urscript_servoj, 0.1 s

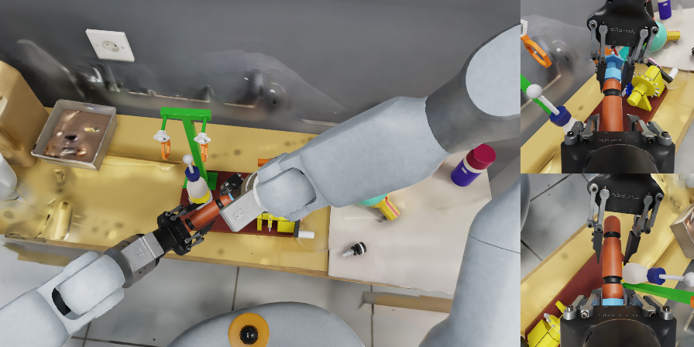R joints -120 -70 63 119 57 -21 -1, 451 -14 172, 38 31 -87, 79 38 48, 32. L joints 18 -24 48 -123 -36 22 4, 436 35 158, 50 -65 -57, -86 -35 -36, 43. Camera 84 -4 991, 45 -10 -89, -23 -97 0
servoj([-2.0885, -1.2280, 1.1046, 2.0717, 0.9979, -0.3742, -0.0121]) # right
rq_move(175) # right
servoj([0.3074, -0.4218, 0.8307, -2.1498, -0.6325, 0.3788, 0.0727]) # left
rq_move(147) # left

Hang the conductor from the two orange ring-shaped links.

rq_move(255) # right
servoj([0.3068, -0.4017, 0.8276, -2.1628, -0.6368, 0.3749, 0.0751]) # left
rq_move(145) # left
